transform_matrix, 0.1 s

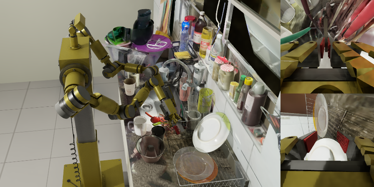R 580 -318 270, 34 -75 -58, -21 54 -82, 51. L 628 2 143, 34 -51 -79, -94 -21 -26, 8. Camera 160 -1614 1462, 11 82 -56, 99 -14 0
right matrix: -0.918 -0.212 0.335 0.580 -0.396 0.536 -0.745 -0.318 -0.021 -0.817 -0.576 0.270; gripper: 0.051
left matrix: 0.035 -0.941 0.336 0.628 -0.836 -0.212 -0.506 0.002 0.547 -0.263 -0.795 0.143; gripper: 0.008

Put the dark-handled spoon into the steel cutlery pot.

right matrix: -0.918 -0.212 0.335 0.581 -0.396 0.536 -0.745 -0.318 -0.022 -0.817 -0.576 0.270; gripper: 0.053
left matrix: 0.039 -0.942 0.332 0.626 -0.836 -0.213 -0.506 -0.001 0.547 -0.258 -0.796 0.143; gripper: 0.003
